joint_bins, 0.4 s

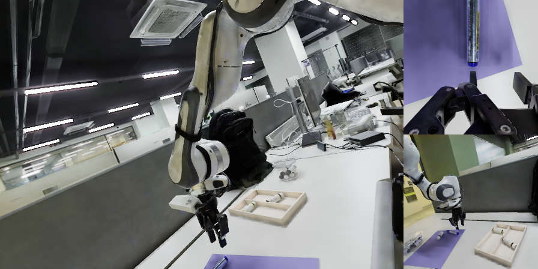R joints 14 40 -6 -107 22 148 89, 631 102 58, 3 13 -99, 99 -15 1, 46. Camera 128 487 425, 70 -71 -5, -67 -64 -39

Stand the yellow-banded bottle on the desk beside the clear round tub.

85 130 147 134 153 116 81 140
